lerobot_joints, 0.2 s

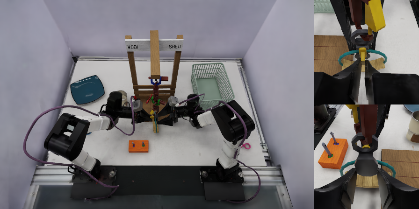R joints 25 107 38 55 -71 -12, 259 -4 101, -13 99 -8, 99 13 -3, 34. L joints -22 90 33 32 64 20, 254 43 119, 2 -98 -18, -100 -3 4, 6. Camera -165 14 956, 51 -1 -86, 0 -100 1
{"right_j1.pos": 25.3, "right_j2.pos": 107.4, "right_j3.pos": 37.8, "right_j4.pos": 55.4, "right_j5.pos": -71.4, "right_j6.pos": -11.9, "right_grip.pos": 42, "left_j1.pos": -22.3, "left_j2.pos": 90.4, "left_j3.pos": 33.1, "left_j4.pos": 32.3, "left_j5.pos": 64.3, "left_j6.pos": 20.4, "left_grip.pos": 7}

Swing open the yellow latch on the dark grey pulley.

{"right_j1.pos": 26.3, "right_j2.pos": 105.7, "right_j3.pos": 33.4, "right_j4.pos": 61.8, "right_j5.pos": -65.1, "right_j6.pos": -7.4, "right_grip.pos": 0, "left_j1.pos": -22.3, "left_j2.pos": 90.4, "left_j3.pos": 33.1, "left_j4.pos": 32.3, "left_j5.pos": 64.3, "left_j6.pos": 20.4, "left_grip.pos": 0}
